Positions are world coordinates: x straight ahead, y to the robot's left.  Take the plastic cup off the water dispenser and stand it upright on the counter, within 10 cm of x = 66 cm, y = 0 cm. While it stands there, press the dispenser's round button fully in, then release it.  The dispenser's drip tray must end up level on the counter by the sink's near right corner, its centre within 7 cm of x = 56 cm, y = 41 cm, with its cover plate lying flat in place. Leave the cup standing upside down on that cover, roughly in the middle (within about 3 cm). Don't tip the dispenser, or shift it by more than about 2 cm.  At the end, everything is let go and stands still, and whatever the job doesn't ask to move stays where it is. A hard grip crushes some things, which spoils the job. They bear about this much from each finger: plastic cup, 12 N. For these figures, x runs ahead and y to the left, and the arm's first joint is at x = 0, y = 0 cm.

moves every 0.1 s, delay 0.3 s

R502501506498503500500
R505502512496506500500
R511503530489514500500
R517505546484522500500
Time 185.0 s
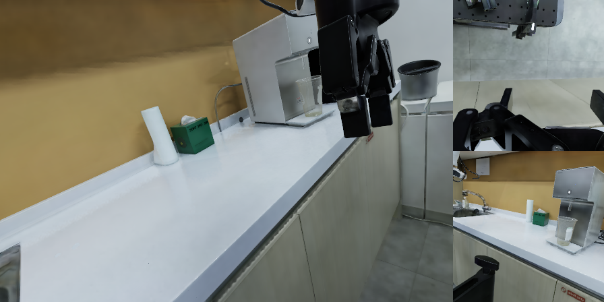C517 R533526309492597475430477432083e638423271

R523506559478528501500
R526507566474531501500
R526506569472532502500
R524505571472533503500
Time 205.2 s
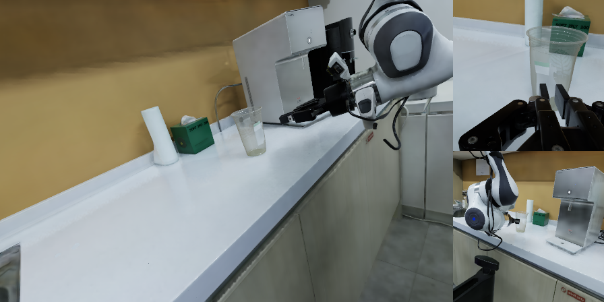C517 R533533407413521544545499589002e603420314

R542443541495510493500
R543446544495510494500
R545449547495511494500
R542461545495510495500
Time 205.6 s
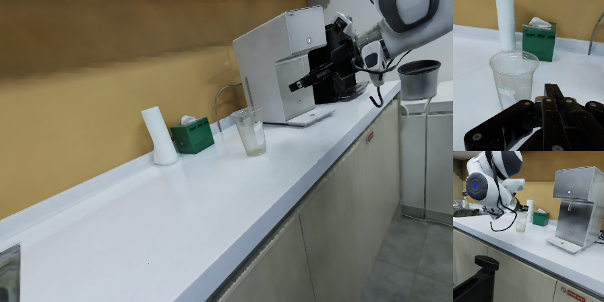C517 R545515416419528552554499584000e613417300

R538471542495509495500
R534479540496507496500
R524488531496505497500
R525491533496505497500
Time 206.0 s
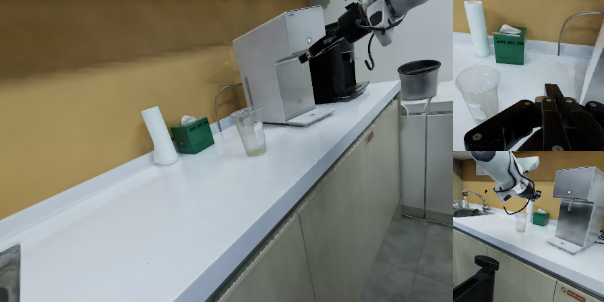C517 R559501427426534558562499579000e617416294

R527495536496505497500
R530495540496505496500
R525498537497504496500
R522500536497504497500
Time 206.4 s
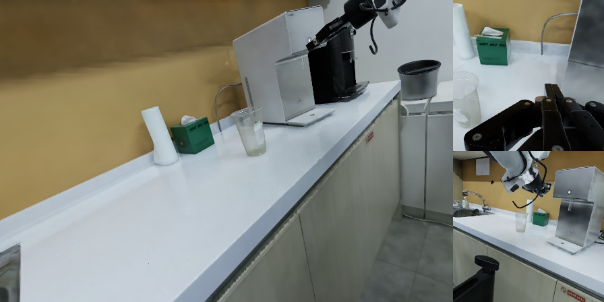C517 R567496434429536561565500576000e617416294

R518502533497504497500
R516503530497503497500
R514503528497503498500
R512503525497502498500
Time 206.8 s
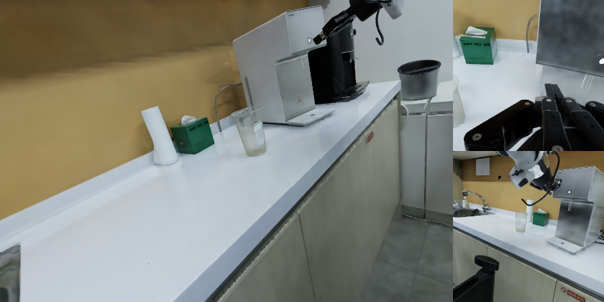C517 R575494441432538563568499573000e617417297

R510503523497502498500
R509503521497501498500
R508503520497501498500
R507503519
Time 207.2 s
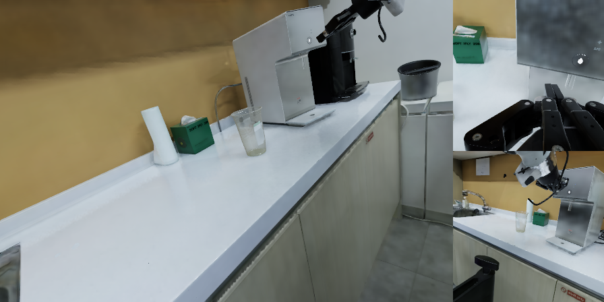C517 R579493445434540564570499572000e616417299

R507503519
R505503517
R503504515
R500504513
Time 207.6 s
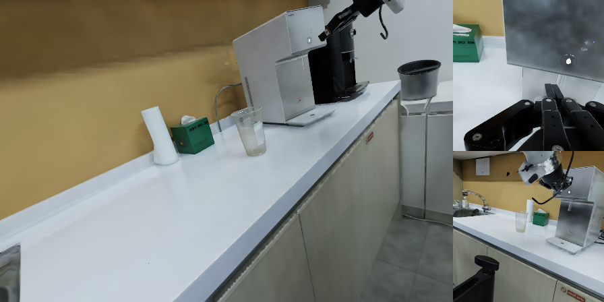C517 R581492447436541564570499571000e616417301

R499505512
R499504511
R499504510
R499503507
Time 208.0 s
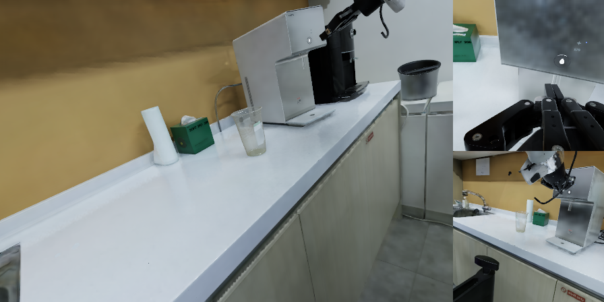C517 R582492448436542565571499571000e615417302

R499502504
hold
R499499499
R499498498
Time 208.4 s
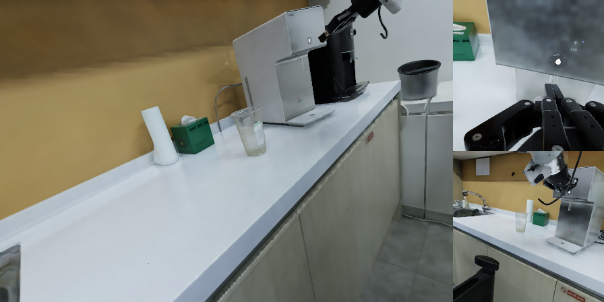C517 R582494451436543564571500571000e614417304

R499498497
R499498497
R499498497
R500498497
R500498497
R500498497
R500498497
R500499497
R500500497
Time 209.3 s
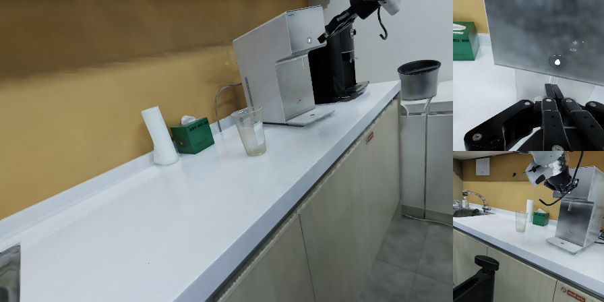C517 R582494452436543564570500571000e614417305

R501502498
R501502498
R501502499
hold
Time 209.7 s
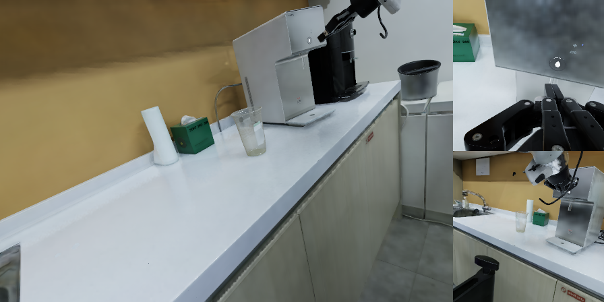C517 R582493451436542564570500571000e614417305

hold
hold
hold
R499499502
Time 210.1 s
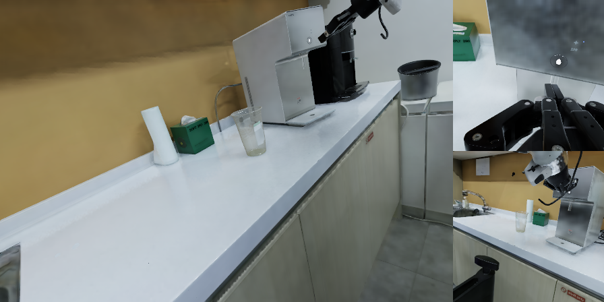C517 R582493451435543563570500571000e614417304

R498499504
R497499506
R495499509
R495499512
R495499513
R495500515
R494502517
R493503519
R493504520
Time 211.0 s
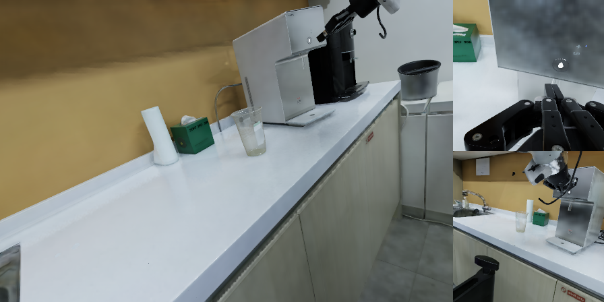C517 R581492451435542563570500572000e614417305

R494504518
R494504519
R493503519
R492503520
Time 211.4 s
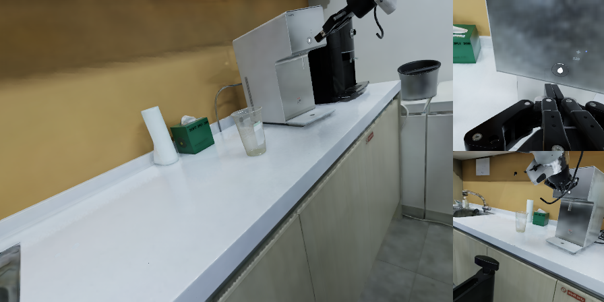C517 R580492453435542563570500572000e613418306

R492503521
R493503519
R493503519
R492503519
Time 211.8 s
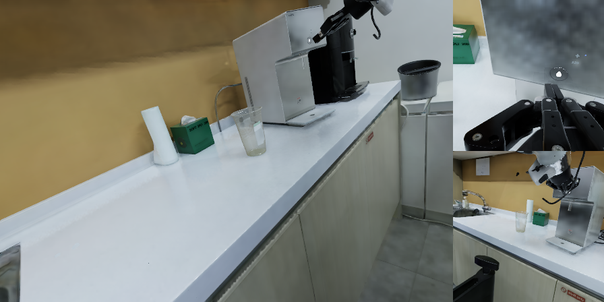C517 R579492455435543563570500572000e612418308

R491503520
R490503520
R491503519
R491503519
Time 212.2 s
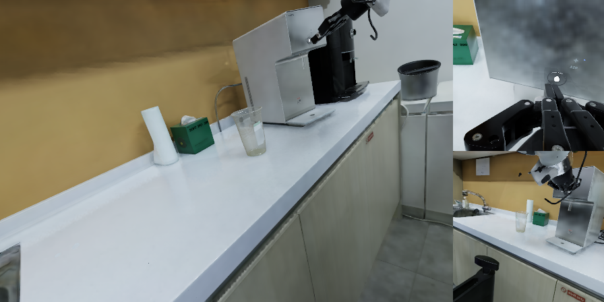C517 R578493457435543563570500572000e611418310

R491503519
R491502520
R500500500500500500500
hold
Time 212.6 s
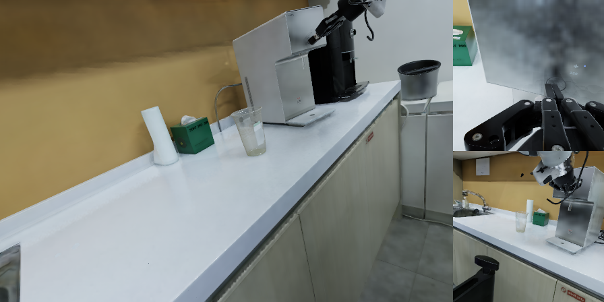C517 R577493459435543563570500572000e611419311

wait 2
R503501495
R506502490
R512507478500500500540
R517512468500499500540
R516512469501499499540
R515522474501498498540
R512531481501498497540
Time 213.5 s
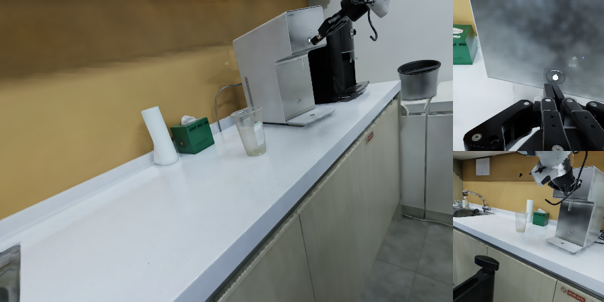C517 R580495455436544563570501571010e612418309

R510538487501497497535
R508542501499497494527
R509544514498496491519
R508544524497496489511
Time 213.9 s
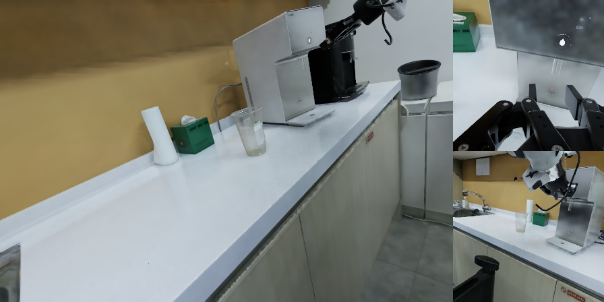C517 R584502447436546562570500572042e614418306

R505546531497495488500
R502548537498496489500
R501547538498496490500
R496548540499497492500
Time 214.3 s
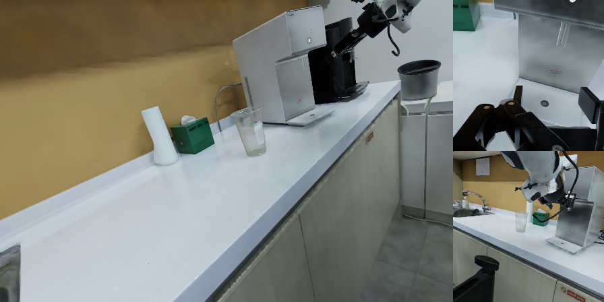C517 R586513448438553558567498574062e611419312

R491547540500497494500
R487545540501498496500
R484544541502498498500
R483543541
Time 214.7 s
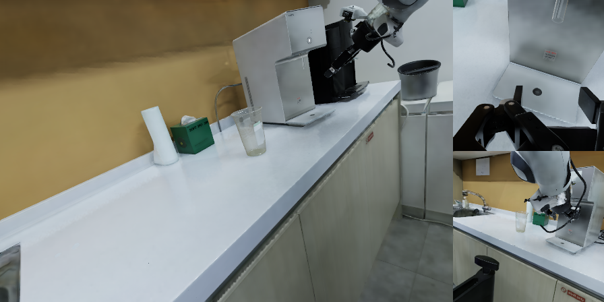C517 R586525455441560555565496575062e607424324

R484541539
R488532533
R490528530
R491524527
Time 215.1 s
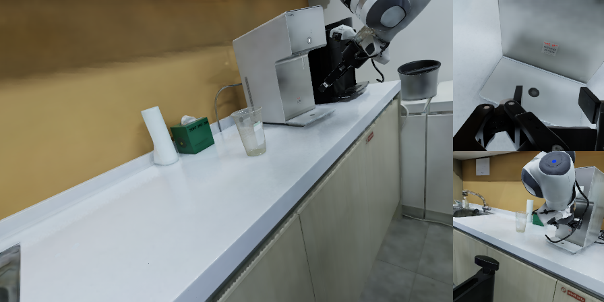C517 R582536463442561554565495576062e602430334

R492521525
R492519523
R493518521
R494516519
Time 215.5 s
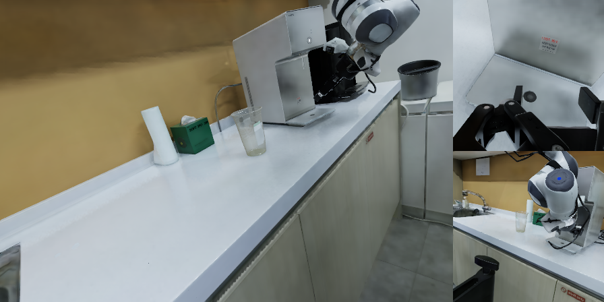C517 R579543468442561553565495576062e599435341

R494515517
R495514517
R495514516
R495513515
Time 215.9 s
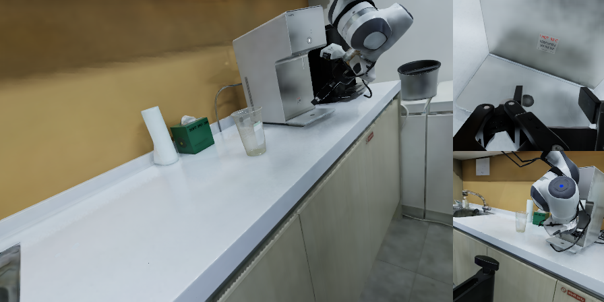C517 R578546471442561553565495576062e598438344

R496511514
R496509512
R497507511
R497506510
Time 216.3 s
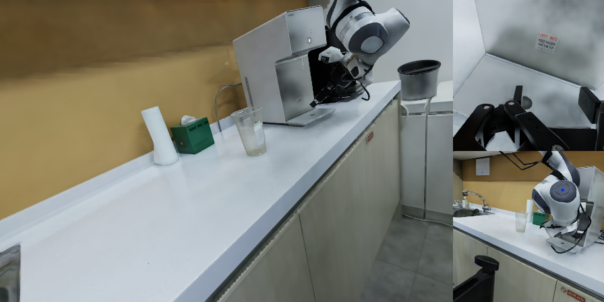C517 R577548472442561553565495576062e597439346

R498506509
R498506509
R498507508
R499506506
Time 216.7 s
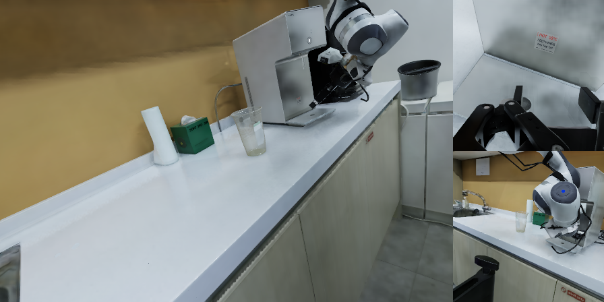C517 R577548473442561554564494576062e597440347

R499503503
hold
R499498500
R500497499
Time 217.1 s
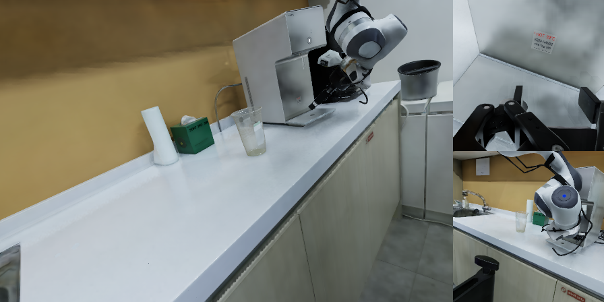C517 R577551475441560554564493577062e597442348

R500498498
R501499498
R501499498
R501499498
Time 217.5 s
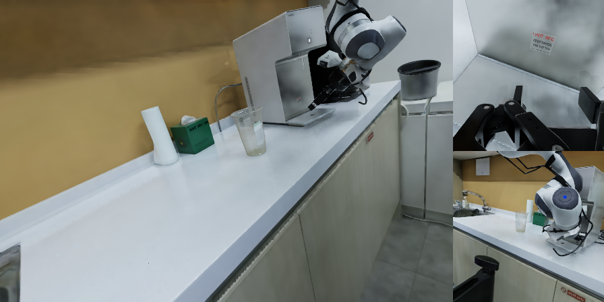C517 R576550475441560555564493577062e597442349

R501499498
R500499498
R500499498
R500499498
R500499498
R500499498
R500499498
R500499498
R500499498
R500502499
R499507500
R499511500
R498515501
R498518502
R499520503
R499522504
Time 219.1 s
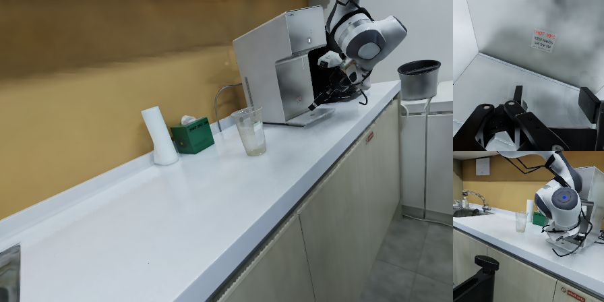C517 R576551475441560554564494576062e597442349

R500522505
R500522506
R500522507
R500526506
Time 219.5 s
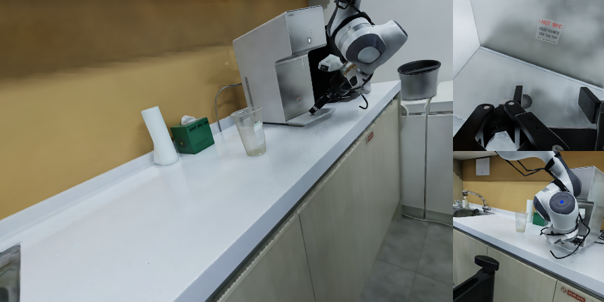C517 R576555474441560554565494576062e596443349

R500530506
R501531505
R501532505499499497500
R501533505499499497500
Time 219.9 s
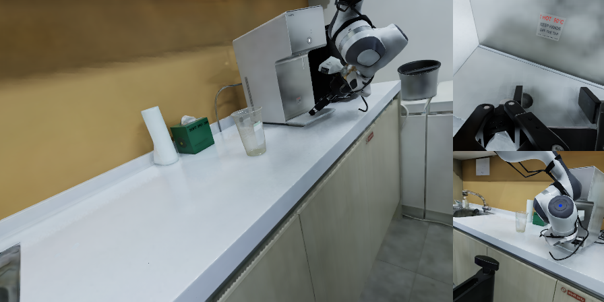C517 R576555474441558555565494576062e597444350

R501534505499499496500
R504535500499499496500
R507536496499499496500
R510537490499499496500
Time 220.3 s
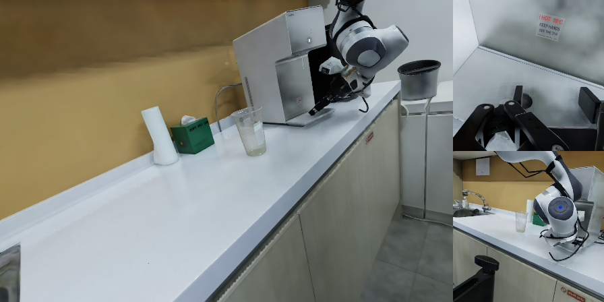C517 R576556474440558556565495576062e597444350

R514538484498498496500
R518539477498498495500
R521539470497498495500
R521541471497498494500
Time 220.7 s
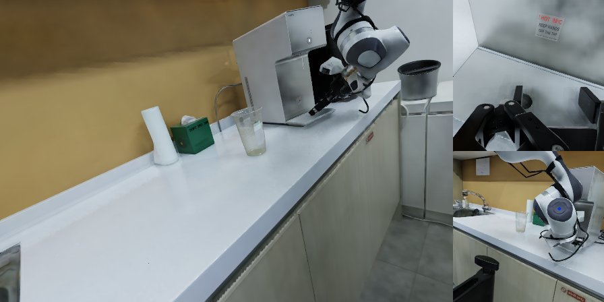C517 R576555474440556557566494575062e597444350

R523541467496498493500
R523543465496498493500
R521543467496498493500
R517543471496498493500
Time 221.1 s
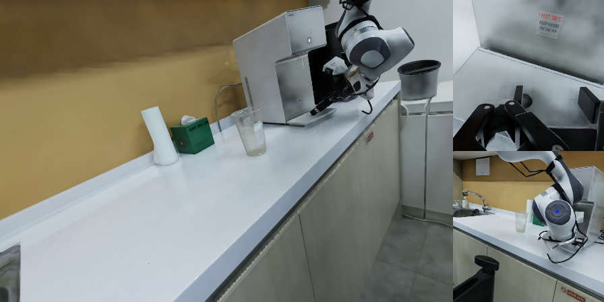C517 R578555472439554558566494575061e598443349

R515543473495498493500
R514543475495498493500
R514544475495498493500
R515543475496497492500
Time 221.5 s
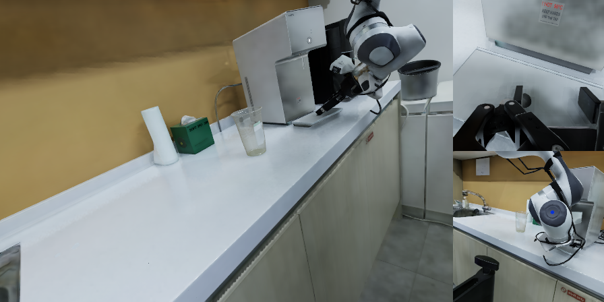C517 R581555468439554558566494575061e600441348

R515544475496497492500
R514544477496497492500
R513544479495498492500
R512545481495498492500
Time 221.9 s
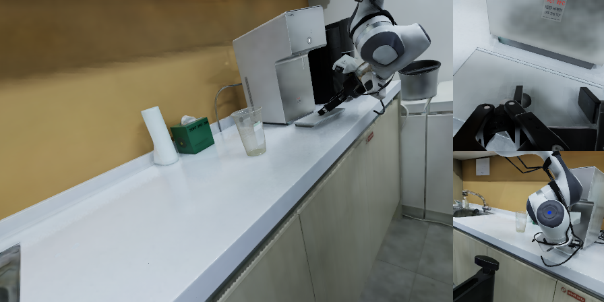C517 R582555465439554558566494575061e601439347

R512545483495498492500
R500500500500500500500
hold
hold
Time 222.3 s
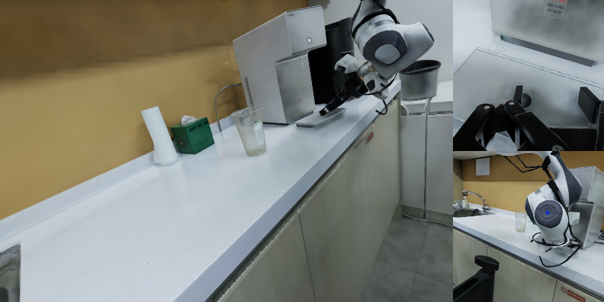C517 R582555464439554558566494575061e601439346

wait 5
R500503500498500501500
R500508500496500503500
R500511500496500503500
R500515501496500503500
R502516499497499501500
R502518497497498499500
R505520489495497497500
R507522482494495495500
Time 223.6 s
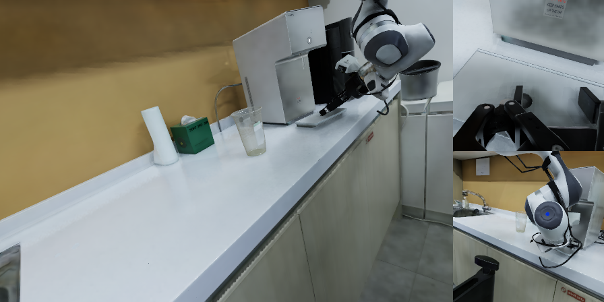C517 R582555464438553558566497575061e601439346

R506524469494494494500
R504525458493493493500
R499526447494493494500
R495527440494492494500
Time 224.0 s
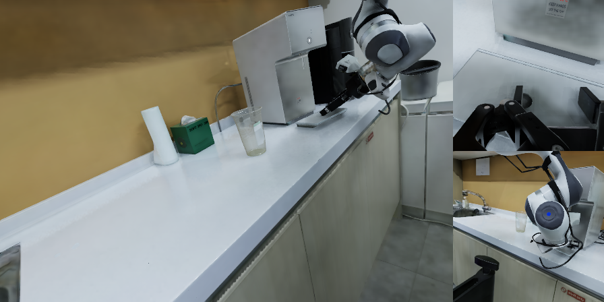C517 R582556463437554556565497576061e602438345

R494527448495494495500
R490529446495493495500
R487529444496493495500
R489530452496494495500
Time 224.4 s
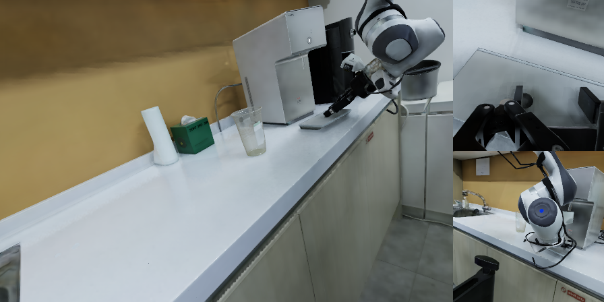C517 R581556452435556552561497579061e603434341

R486532450496494495500
R483533447496494494500e493496493
R484534449496494494500
R481534447495494494500
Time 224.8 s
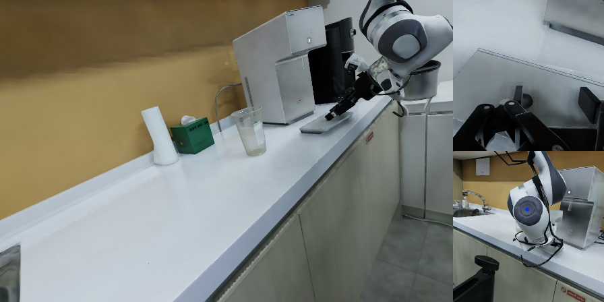C517 R577556444433555550558497581062e603431336

R479535447495494494500
R483534455495495494500
R481536455495495493500
R481536457495495493500
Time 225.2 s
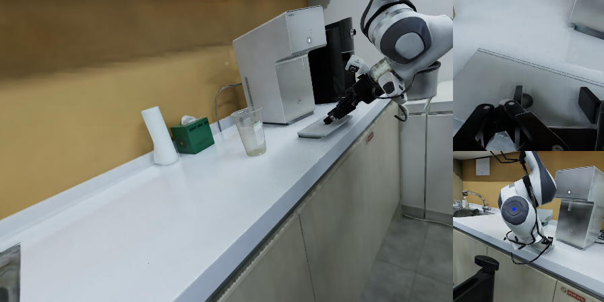C517 R571555434431554547555497584062e603428332

R481535459495495492500
R487536465495496492500e488504504
R485537463496496492500
R489537466495496492500
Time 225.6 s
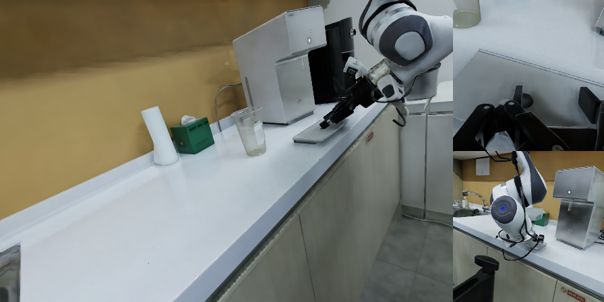C517 R565555427429554545552498585062e603426329

R492536469495497492500
R495536472495497491500
R496536474495497491500
R497534475495497491500
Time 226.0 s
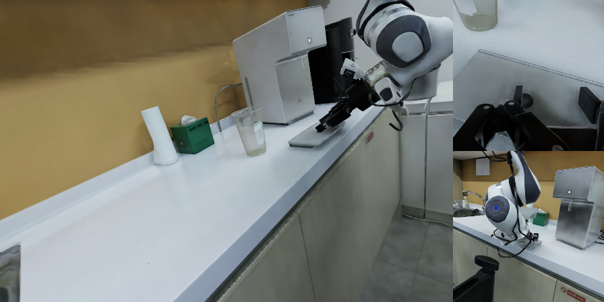C517 R559555422428553544550497586062e602425326

R498535476495497491500
R498535476495497492500
R499535478495498492500
R501535480495498492500
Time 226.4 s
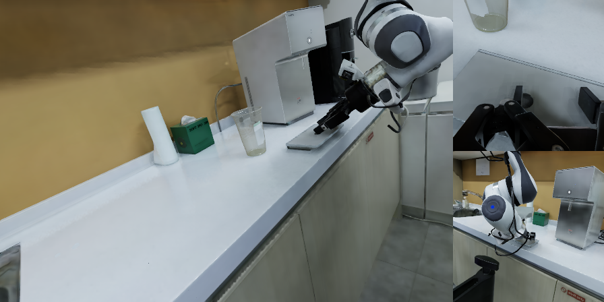C517 R557555419427553543549497587062e602424325

R502535482495498492500
R503535483495498491500
R504535484495498491500
R500500500500500500500
